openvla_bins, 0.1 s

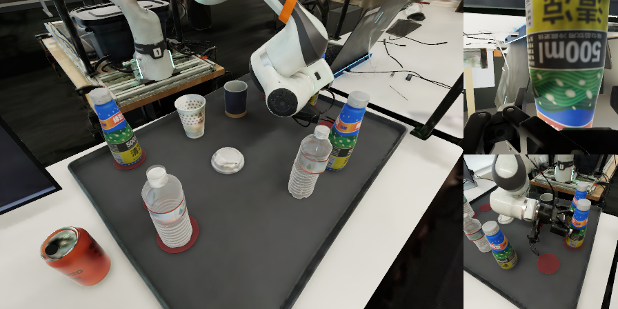R 273 -275 768, 46 -45 76, -88 -33 34, 88. Camera 477, -1 -71 -71

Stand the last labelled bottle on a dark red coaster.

123 133 119 128 128 129 255
